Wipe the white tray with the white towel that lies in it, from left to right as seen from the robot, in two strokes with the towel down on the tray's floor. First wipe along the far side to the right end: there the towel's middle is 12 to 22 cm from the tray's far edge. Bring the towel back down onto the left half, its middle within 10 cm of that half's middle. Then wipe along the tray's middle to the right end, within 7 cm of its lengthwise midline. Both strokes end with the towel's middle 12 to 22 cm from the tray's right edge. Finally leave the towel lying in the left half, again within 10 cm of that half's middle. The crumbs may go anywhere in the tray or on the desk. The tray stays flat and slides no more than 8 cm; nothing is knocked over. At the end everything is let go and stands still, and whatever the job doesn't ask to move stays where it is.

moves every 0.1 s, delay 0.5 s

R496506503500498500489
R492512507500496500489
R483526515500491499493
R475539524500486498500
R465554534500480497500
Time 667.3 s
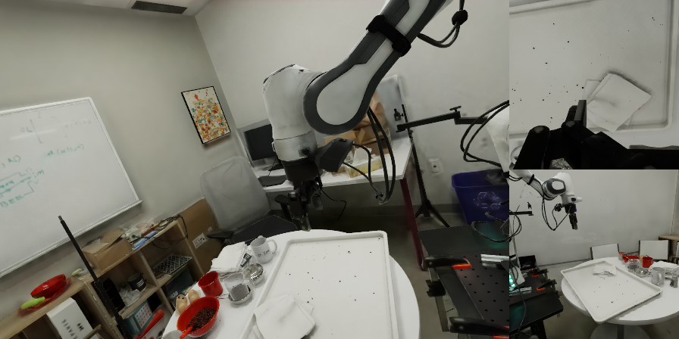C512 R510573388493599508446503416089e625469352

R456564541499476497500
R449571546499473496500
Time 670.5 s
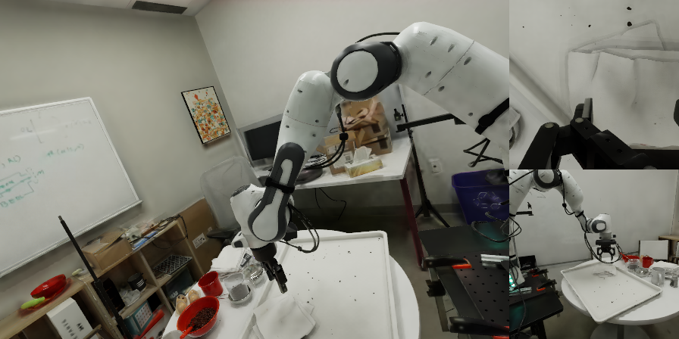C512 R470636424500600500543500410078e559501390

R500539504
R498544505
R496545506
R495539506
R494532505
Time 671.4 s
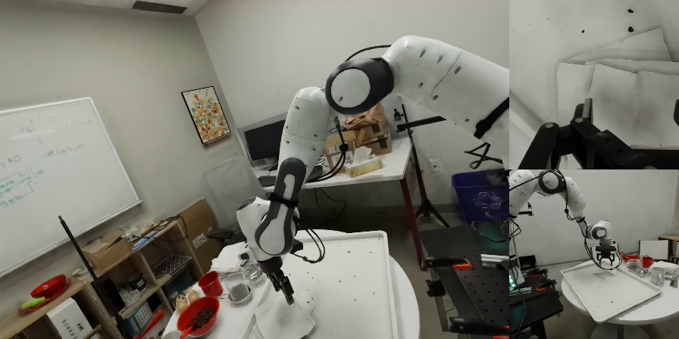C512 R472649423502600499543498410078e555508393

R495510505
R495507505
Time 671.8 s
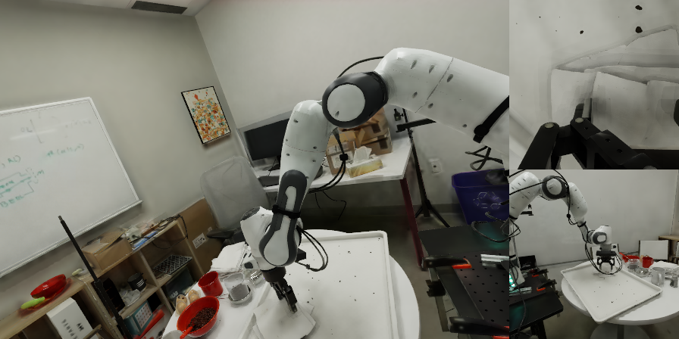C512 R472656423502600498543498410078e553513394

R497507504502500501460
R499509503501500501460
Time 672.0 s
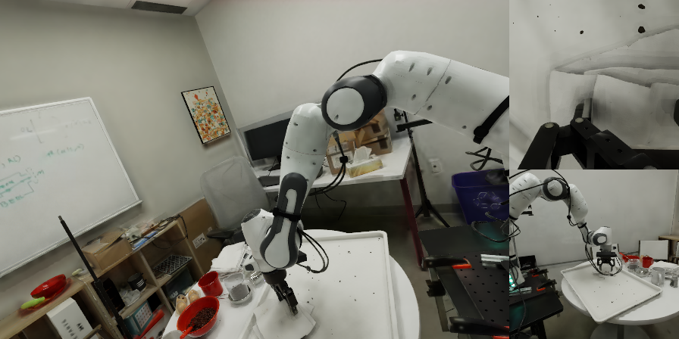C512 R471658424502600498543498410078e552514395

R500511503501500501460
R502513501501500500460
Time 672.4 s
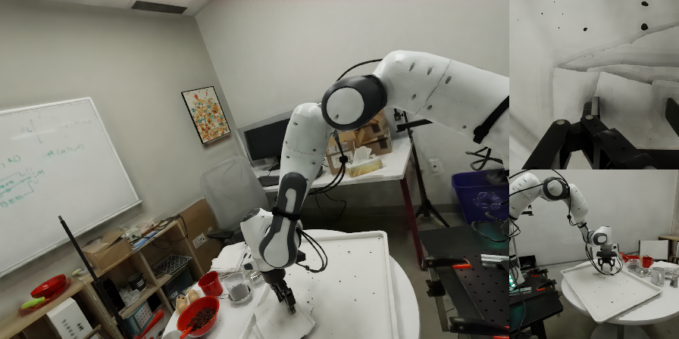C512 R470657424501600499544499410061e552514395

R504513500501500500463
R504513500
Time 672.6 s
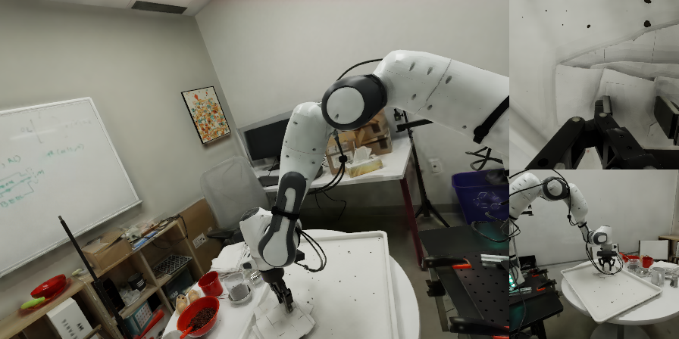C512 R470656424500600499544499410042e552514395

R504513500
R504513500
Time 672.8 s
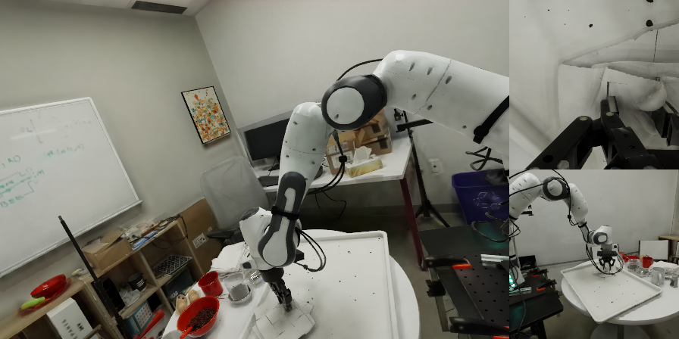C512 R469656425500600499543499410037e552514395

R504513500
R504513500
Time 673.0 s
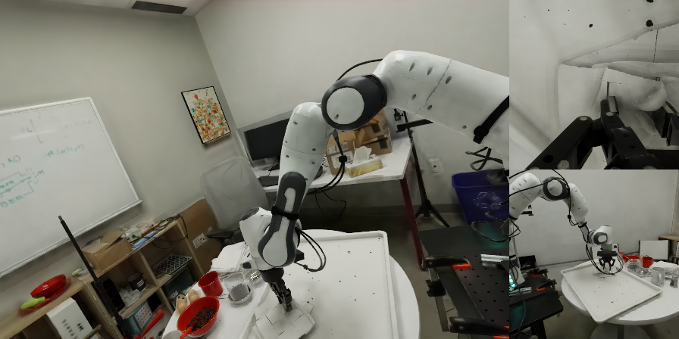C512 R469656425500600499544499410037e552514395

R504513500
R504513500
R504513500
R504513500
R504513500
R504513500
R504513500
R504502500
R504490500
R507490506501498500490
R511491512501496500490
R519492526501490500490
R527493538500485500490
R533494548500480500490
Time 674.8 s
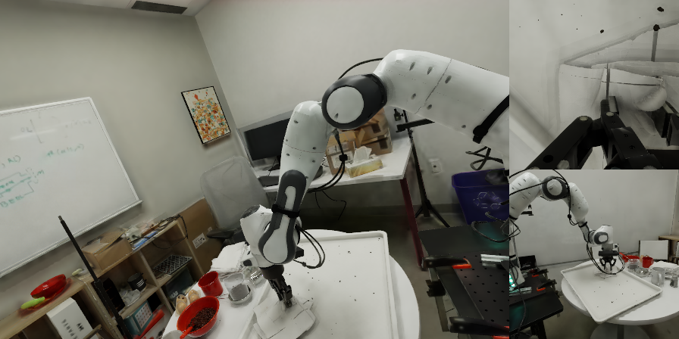C512 R470655427500600500547500412037e553513396

R529496553499472500490
R527498554499475500490
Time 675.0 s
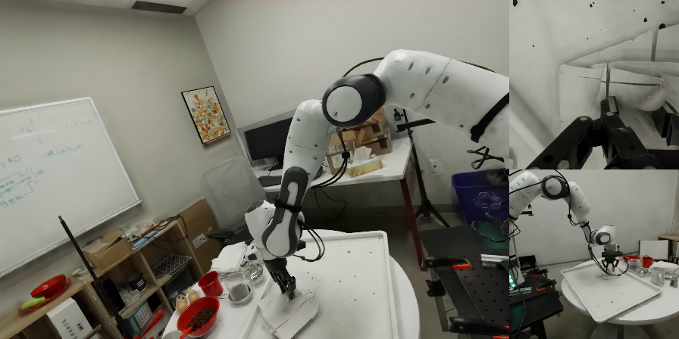C512 R475655437500600501557501418037e556513400

R525500555499478500490
R523502555499484501490
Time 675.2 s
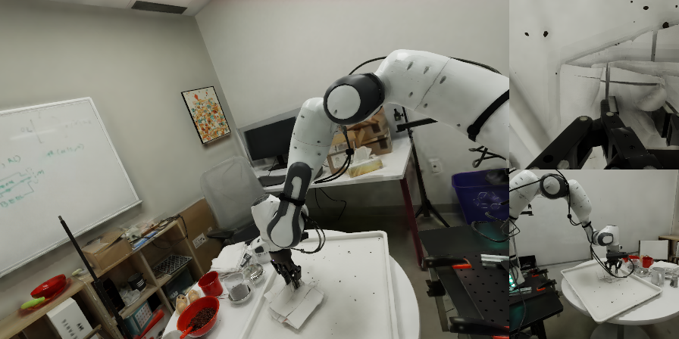C512 R481655446500600501567500426037e560513405

R522503554499488501490
R518504547499493501490
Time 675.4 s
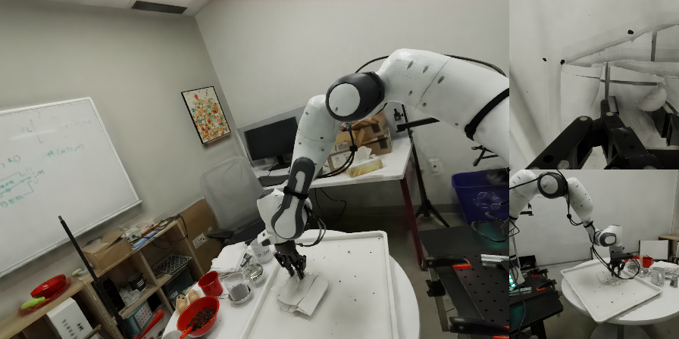C512 R485654453501600500575500434037e562513408

R514504540499496501490
R507504527
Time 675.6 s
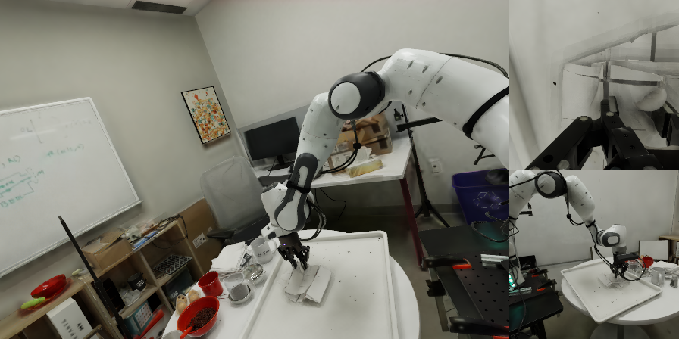C512 R491653463501600500585499447037e567514413

R502503518
R497503508
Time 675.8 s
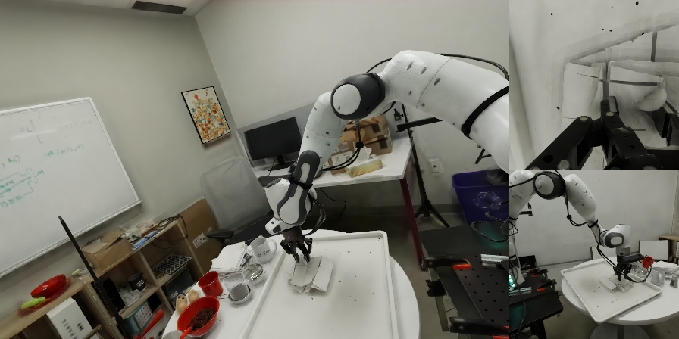C512 R496653472501600500588499453037e570516417

R495502502
R495502499
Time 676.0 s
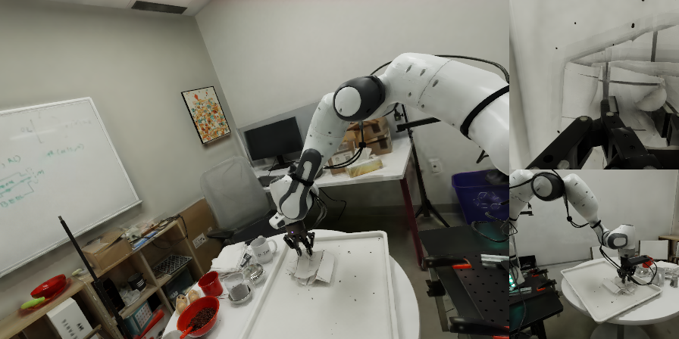C512 R500653480501600500590499456037e573518420

R496501498
R496501498
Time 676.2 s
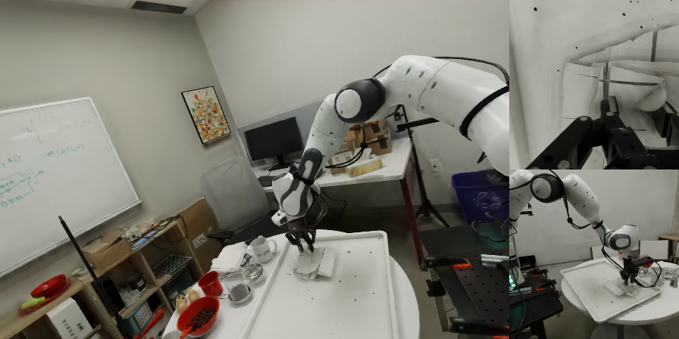C512 R502653484501600500590500457037e574519421

R497501498
R497501499
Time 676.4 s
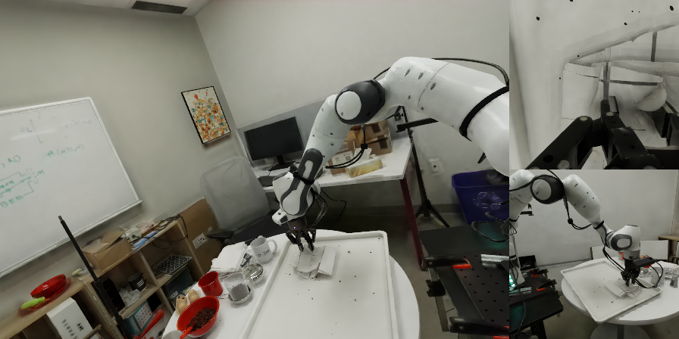C512 R502653487501600500590500457037e574520422

R498501499
hold
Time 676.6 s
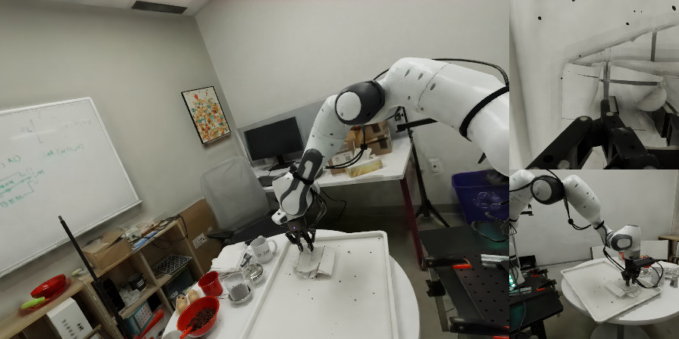C512 R502653487500600500590500457037e574521422

hold
hold
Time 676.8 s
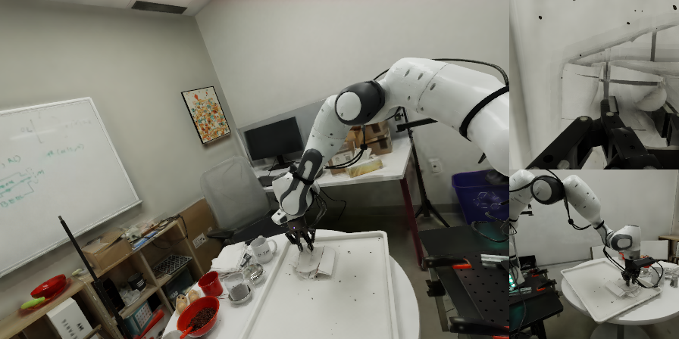C512 R501653486500600500590500457037e574521422

R498497493
R497494487
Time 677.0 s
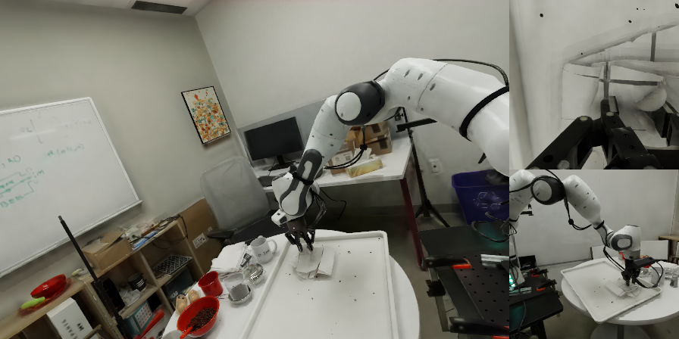C512 R501654486500600500591500458037e574521422

R493490471
R492487456
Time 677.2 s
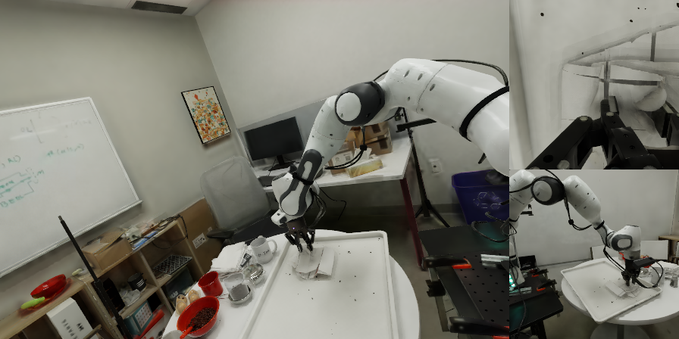C512 R501654486500600500591500458037e574521422

R490486436
R488486423502502499490
R488487413503502499490
R490488410503502499490
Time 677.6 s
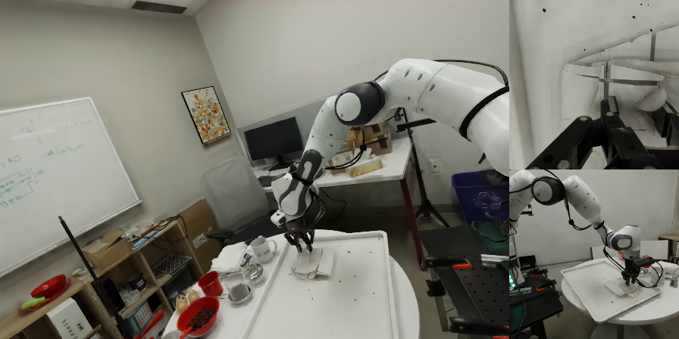C512 R500654485500600499591500458037e574521422

R493489410504502499490
R495489412504503499490
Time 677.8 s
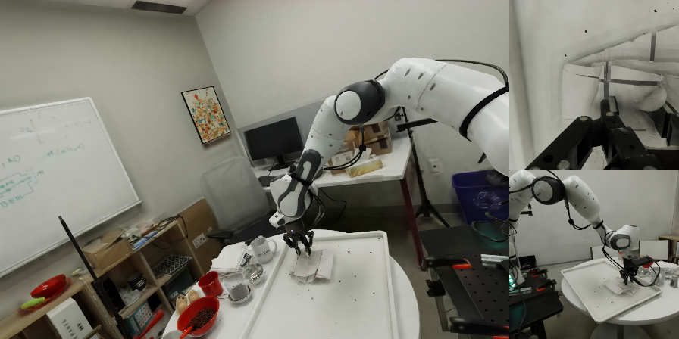C512 R497653480499600498591500459037e573520421

R495489415504503500490
R495489417504503500490
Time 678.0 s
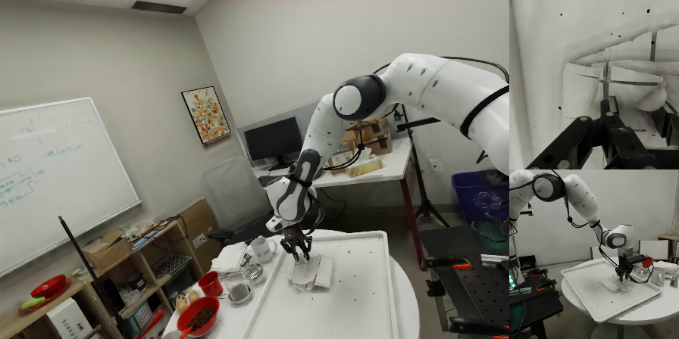C512 R493653469499600497591499460037e571516418

R496491425504503500490
R497493431503503500490
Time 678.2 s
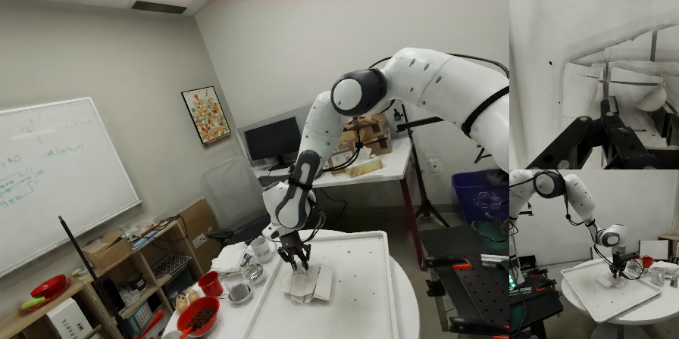C512 R490653459500600497592499460037e569513415

R499497446503503501490
R501501457503503501490
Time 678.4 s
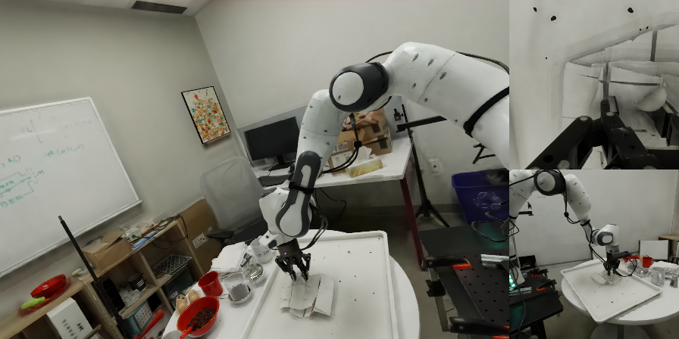C512 R487653442500600497592498460037e566509409

R504502473504503501490
R505502484504503501490
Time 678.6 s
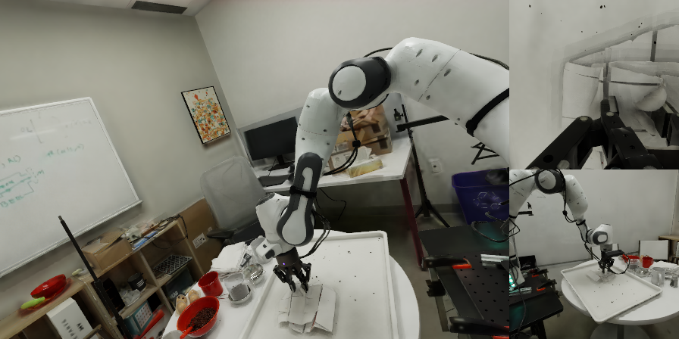C512 R485652432501600497592498460037e564507405

R510500502504503501490
R513498515503503502490
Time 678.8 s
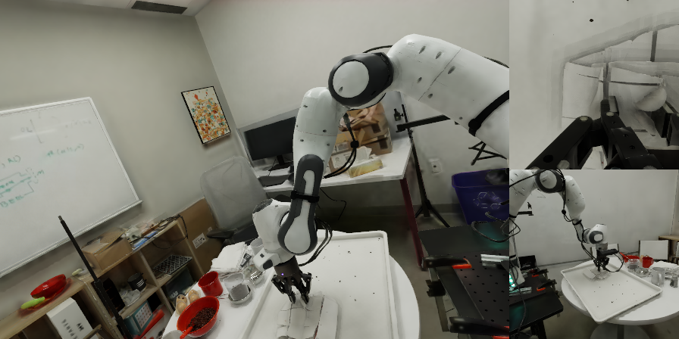C512 R482652420501600497592498460037e562506401

R521497535503503502490
R528497549503502502490
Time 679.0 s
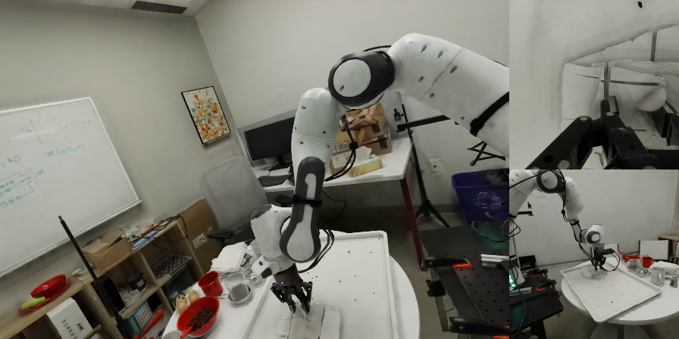C512 R481653412501600497592498460037e560505398

R534496561502501502490
R538496566
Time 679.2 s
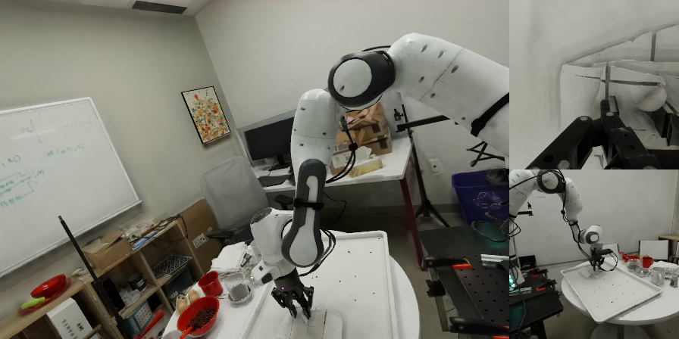C512 R481654408502600497592497460037e559505396

R539495567
R538495566
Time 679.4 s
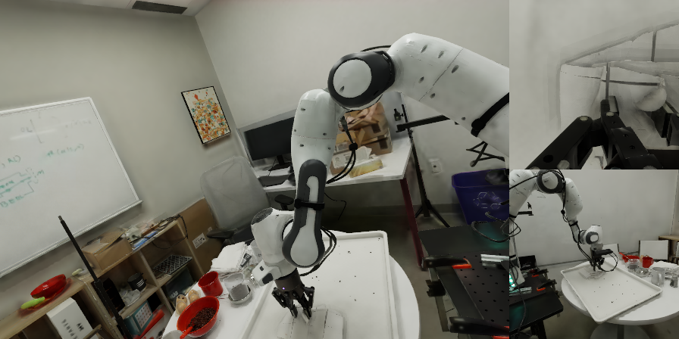C512 R482655409502600498591497459037e559505396

R536495565
R533495565
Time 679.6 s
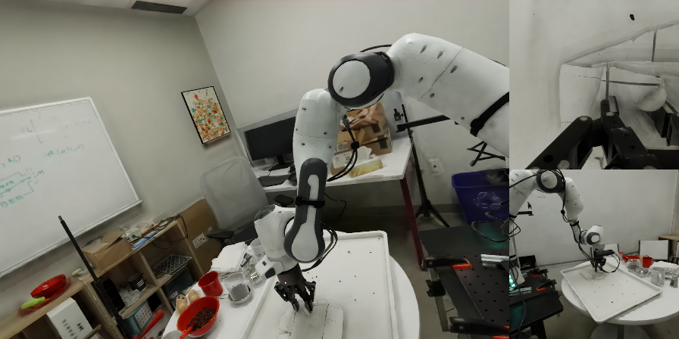C512 R485655416502600498591498458037e561505399

R532496565
R532498565
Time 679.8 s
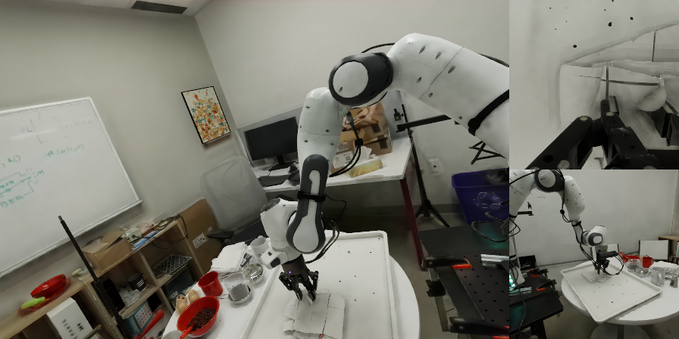C512 R490655427502600498590498457037e564505403

R532500565
R531501564
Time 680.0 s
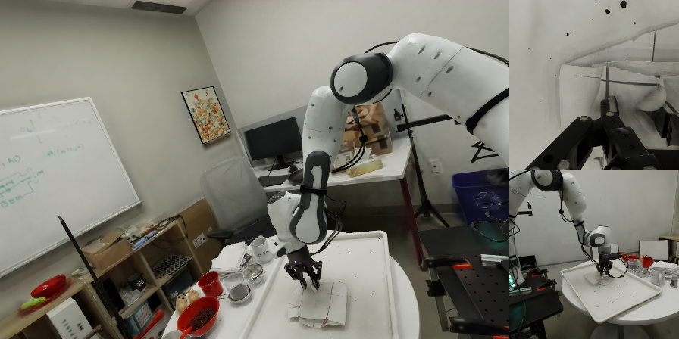C512 R495655437501600498590498457037e568505407

R526502557
R522502550
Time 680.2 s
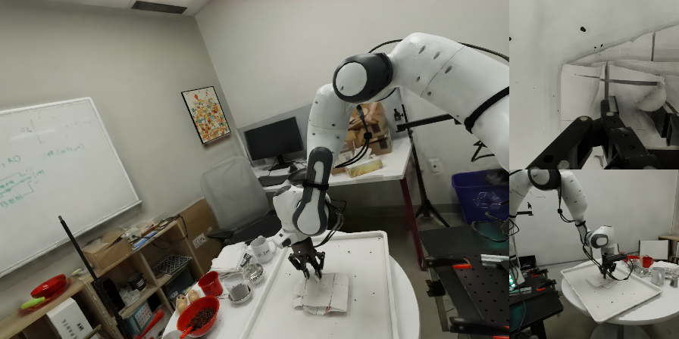C512 R500654447500600499590499457037e571505410

R514502535
R508502523
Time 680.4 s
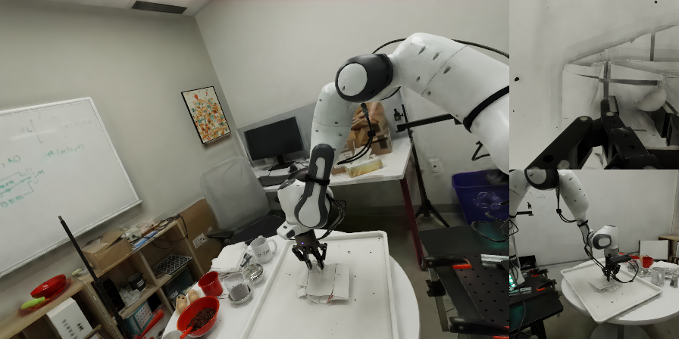C512 R505653457500600500591500458037e575506414

R502501510
R499501503
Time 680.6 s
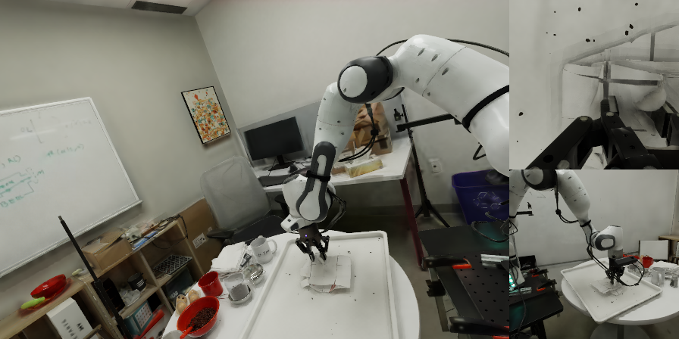C512 R509653465500600500591500458037e577507416

R498500499
R499499498
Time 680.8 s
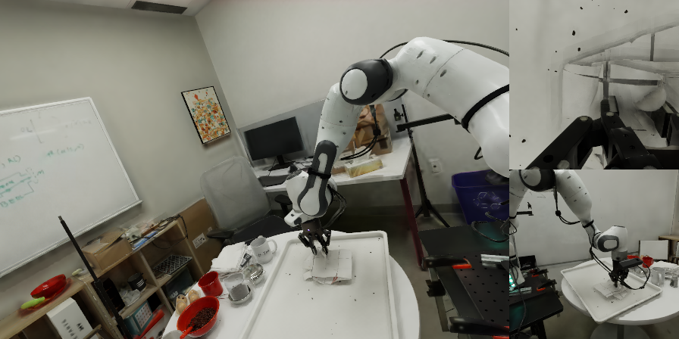C512 R515653475500600500591500458037e580509420

R500499499
hold
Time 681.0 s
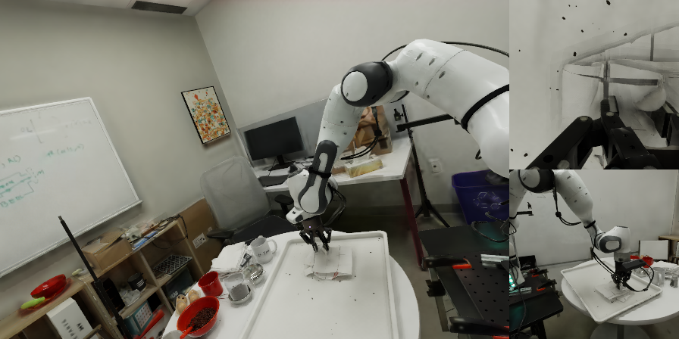C512 R516654479500600500591500458037e581511421

hold
R498496493
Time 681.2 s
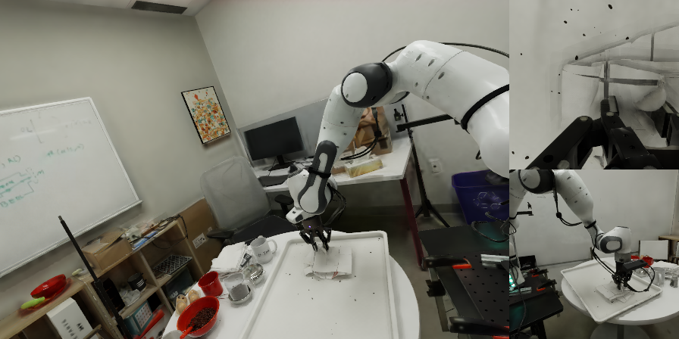C512 R516654480500600500591500458037e581511422

R495493488
R489490473
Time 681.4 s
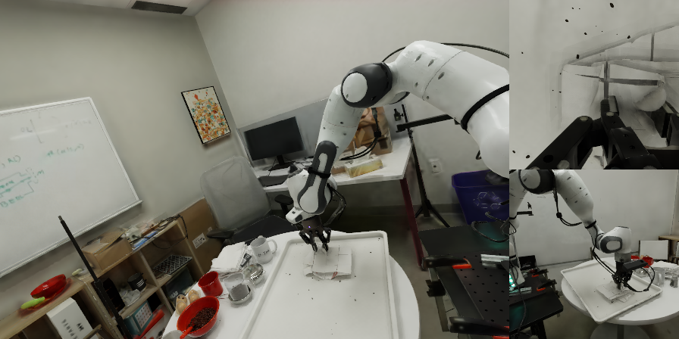C512 R516654480500600500591500458037e581511422

R484487460
R478486442
R473486429
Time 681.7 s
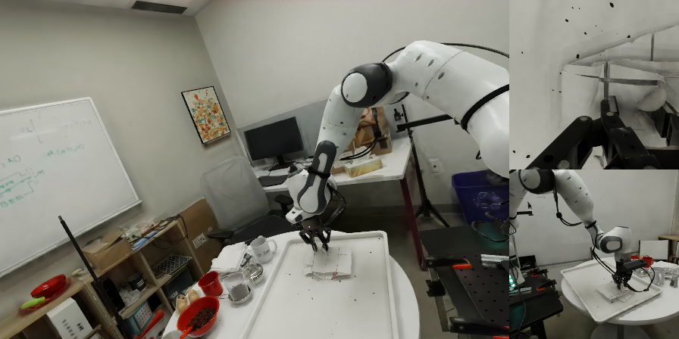C512 R516654479500600500591500458037e581511422

R470487420502502499490
R470489418503502499490
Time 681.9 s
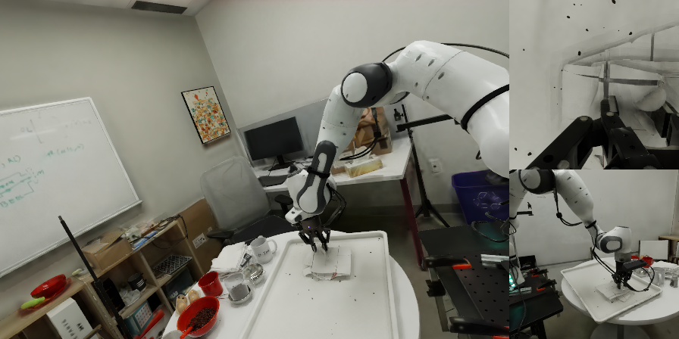C512 R515654479500600500591500458037e581511422

R472491418503502500490
R473492421504502500490
